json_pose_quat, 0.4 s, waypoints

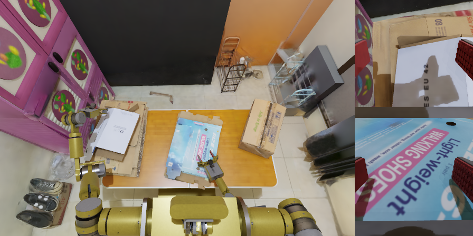R 392 -115 28, 86 32 -40, 35 -94 -1, 83. L 693 620 154, 63 -14 -76, -20 -98 1, 83. Camera 54 49 1323, 43 2 -90, 0 -100 -2
{"right": {"position": [0.392, -0.115, 0.028], "rotation": [0.101, -0.823, -0.143, -0.540], "gripper": 0.083}, "left": {"position": [0.693, 0.620, 0.154], "rotation": [0.040, 0.935, -0.092, 0.341], "gripper": 0.083}}

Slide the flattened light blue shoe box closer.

{"right": {"position": [0.389, -0.113, 0.025], "rotation": [0.106, -0.815, -0.151, -0.549]}, "left": {"rotation": [0.041, 0.935, -0.092, 0.341]}}
